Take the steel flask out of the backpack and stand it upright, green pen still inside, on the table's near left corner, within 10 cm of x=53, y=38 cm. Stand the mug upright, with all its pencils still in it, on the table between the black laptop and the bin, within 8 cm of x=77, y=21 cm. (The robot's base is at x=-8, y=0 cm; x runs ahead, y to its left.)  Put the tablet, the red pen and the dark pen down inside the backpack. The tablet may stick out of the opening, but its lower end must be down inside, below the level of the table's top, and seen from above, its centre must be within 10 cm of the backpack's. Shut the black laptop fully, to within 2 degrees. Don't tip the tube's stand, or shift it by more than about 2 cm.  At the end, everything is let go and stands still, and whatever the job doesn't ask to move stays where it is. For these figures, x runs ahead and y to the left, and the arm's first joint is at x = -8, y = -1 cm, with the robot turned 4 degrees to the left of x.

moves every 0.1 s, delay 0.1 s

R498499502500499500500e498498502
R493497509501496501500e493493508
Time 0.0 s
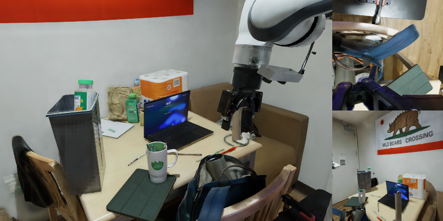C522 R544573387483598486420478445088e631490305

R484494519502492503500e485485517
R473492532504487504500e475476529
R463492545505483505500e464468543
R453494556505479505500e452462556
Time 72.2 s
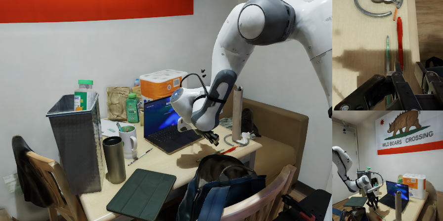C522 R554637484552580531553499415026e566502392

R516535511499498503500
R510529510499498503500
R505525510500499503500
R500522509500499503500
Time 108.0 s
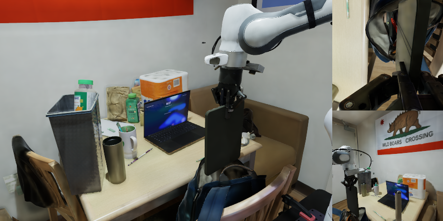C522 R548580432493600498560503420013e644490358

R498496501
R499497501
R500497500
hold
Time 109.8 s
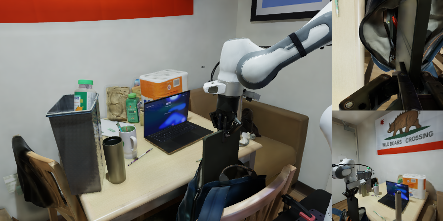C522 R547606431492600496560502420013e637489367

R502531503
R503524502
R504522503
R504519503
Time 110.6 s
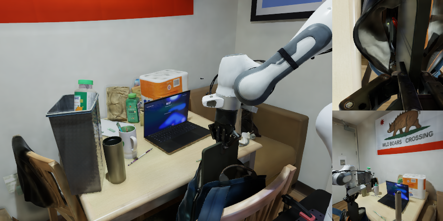C522 R546617431492600496560502420013e630487372

R505514504
R505513504
R506510504
R506507504
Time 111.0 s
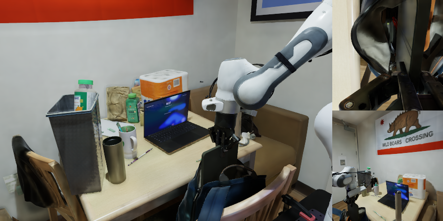C522 R546620431492600496560501420013e628487374

R506504504
R506503504503502500490
R505503504503502500490
R506503504
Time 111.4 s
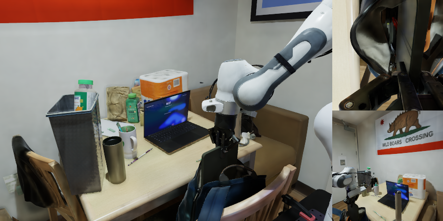C522 R546620431492600496560502420013e627487374

R506503504
R506502503
R505501502
R503500501
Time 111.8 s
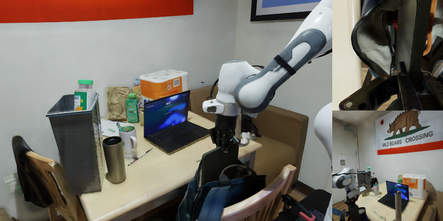C522 R547621432493600498559503419013e626486373

hold
R499498500
R498498499
R498498499
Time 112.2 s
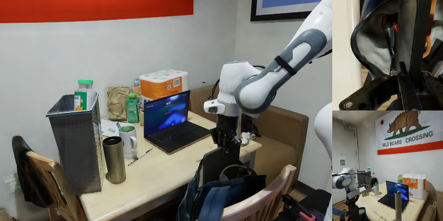C522 R548621432493600499558503419013e625485373

R498498499
R498498499
R498499499
hold
hold
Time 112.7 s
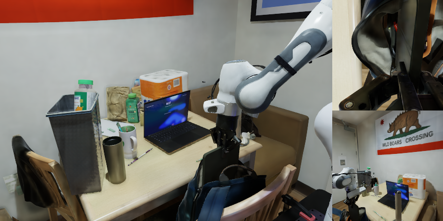C522 R547621432493600499559504419013e625485372

R499500499499499501540
R499500499499499501540
R500499499499499501540
R503501498499500500540
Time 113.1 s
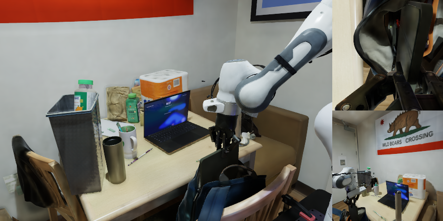C522 R546620433491600499559505419033e626486372

R504482497499499499540
R503462496499499498540
R501443495499499498537
R499434495498500499528
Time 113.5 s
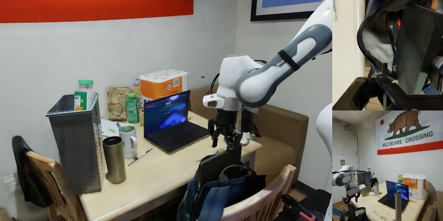C522 R546614433492600500560505420065e630486370

R499452494497501501519
R500473491496501501509
R501493489496501500500
R501503487496500499500
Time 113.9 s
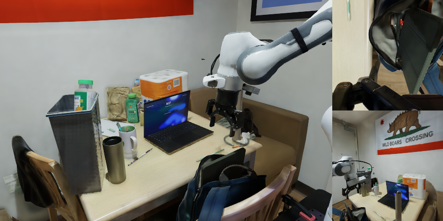C522 R546598435491600502559507420089e638488364

R500506488496500498500
R500507488496500498500
R499506489497500498500
R498505492
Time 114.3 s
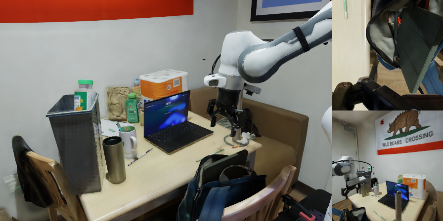C522 R547598433491600499559505419089e640489364

R498504496
R499502499
hold
R500501502
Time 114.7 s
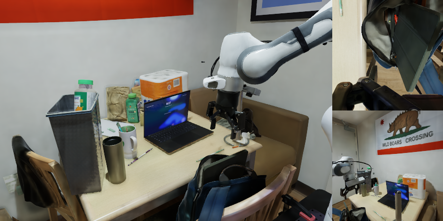C522 R546599431492600498559503420089e639489364

R500500503
R500499503
R499499503
R499499503
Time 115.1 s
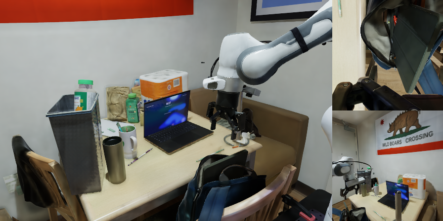C522 R546600431493600498559503420089e639488364

R499499502
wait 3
R500497505e499499499
R501490517503502500500e493495496
R503477536507504500500e484488491
R505462556512505499500e471481484
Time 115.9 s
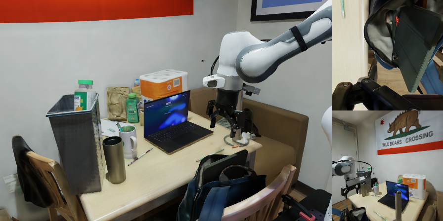C522 R546598434492600499558504419089e638488363

R505447574516506498500e456474478
R504435587520505496500e439469476
R498427595523504494500e423469479
R489425599524502492500e409472486
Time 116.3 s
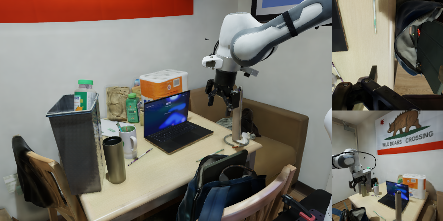C522 R546578457490598518551520416089e626482358

R475429599524500491500e396479496
R460440598523497490500e388488509
R446458597521495489500e384501524
R433482595517492490500e386515540
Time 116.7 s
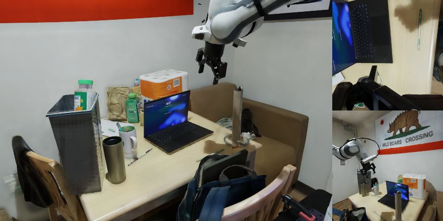C522 R535553483492591541552539424089e603478357

R425509594513490492500e393530555
R422533592509489495500e404544568
R424553590506489499500e419556576
R431569586503490503500e436565582
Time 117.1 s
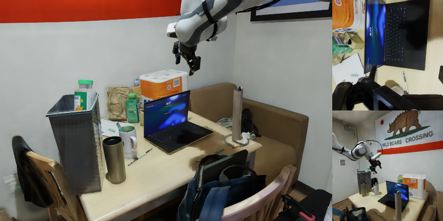C522 R511555505490586550560546434089e577485370

R441578581500491507500e453572583
R454581576499493510500e470575580
R466578570498495513500e484576574
R478571564498497515500e495573566
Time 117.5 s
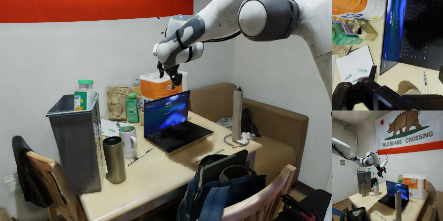C522 R495577524479585548560550438089e564502389

R488562557498499515500e502568557
R496551549498500514500e507559547
R500539539499500512500e508549536
R501526528499500509500e507536525
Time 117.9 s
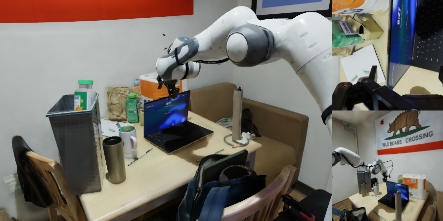C522 R492594537468583546553556436089e563517403

R501515518500500506500e505523515
R500508511500499503500
R500505506
R502505504
